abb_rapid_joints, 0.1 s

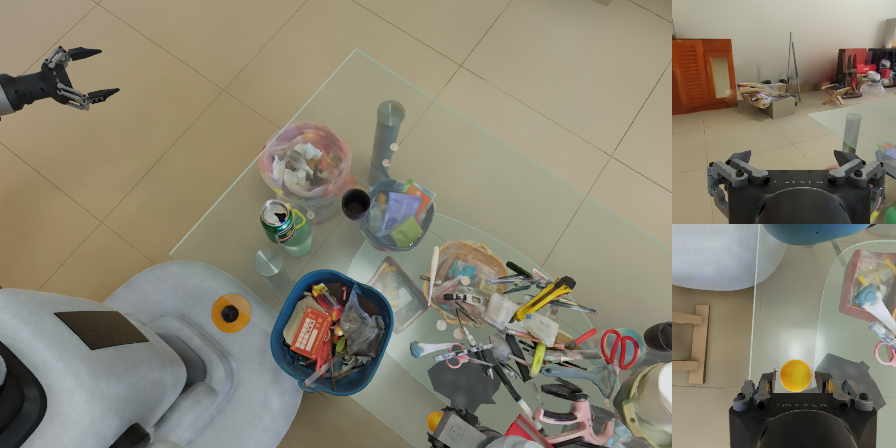R joints -79 -33 0 99 32 19 -46, 296 -498 22, -1 17 -98, 100 9 0, 48. L joints 87 -59 -84 -111 -26 34 62, 421 446 165, 89 -37 -27, -39 -92 0, 102. Camera 260 -276 1001, 22 18 -96, 63 -78 0
T_ROB_R: MoveAbsJ [-79.0,-33.3,-0.1,99.1,31.8,19.0,-45.9], vmax, fine, tool0;
T_ROB_R: g_MoveTo 48.0;
T_ROB_L: MoveAbsJ [87.3,-59.2,-84.4,-110.9,-25.8,34.0,61.7], vmax, fine, tool0;
T_ROB_L: g_MoveTo 101.8;

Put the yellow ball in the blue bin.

T_ROB_R: MoveAbsJ [-78.9,-33.3,-0.3,99.2,31.7,19.1,-45.7], vmax, fine, tool0;
T_ROB_R: g_MoveTo 32.3;
